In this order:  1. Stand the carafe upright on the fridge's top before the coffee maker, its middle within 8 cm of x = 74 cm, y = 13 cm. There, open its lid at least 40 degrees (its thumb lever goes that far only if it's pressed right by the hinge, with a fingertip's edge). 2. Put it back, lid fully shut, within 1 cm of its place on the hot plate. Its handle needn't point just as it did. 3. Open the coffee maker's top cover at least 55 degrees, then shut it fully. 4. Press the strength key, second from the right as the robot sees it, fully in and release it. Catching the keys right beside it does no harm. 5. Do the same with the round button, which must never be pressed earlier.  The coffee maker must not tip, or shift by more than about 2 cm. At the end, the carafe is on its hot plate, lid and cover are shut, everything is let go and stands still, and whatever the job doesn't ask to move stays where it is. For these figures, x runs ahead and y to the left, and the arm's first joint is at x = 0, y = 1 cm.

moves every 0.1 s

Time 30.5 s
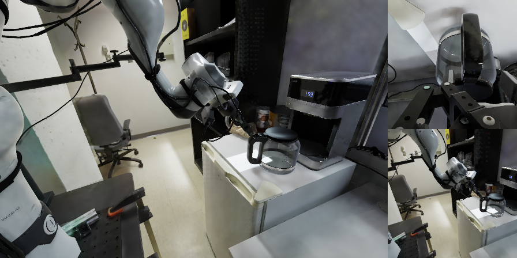C525 R550572388561579502497500600059e436453344

R502502500
R502502500
R502502500
R502502500
R502502500
R502501500
R502501501
R502500501
R502500501
R502499502
R502499502
hold
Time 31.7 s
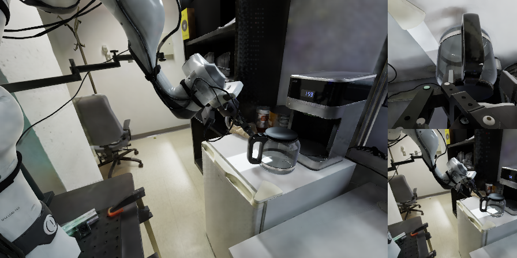C525 R551573389561579501498500600059e436454345

hold
hold
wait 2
R506509500
R514516501
R520523502
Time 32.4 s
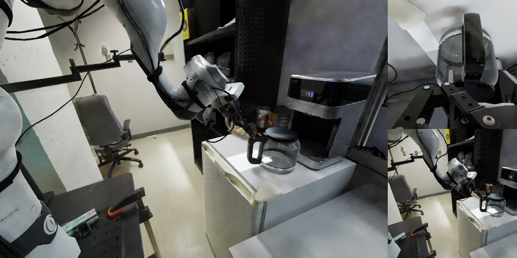C525 R552575388561579500498501600059e438455345

R523526503
R518521504
R516519506
R513516507
R512514507502498500500
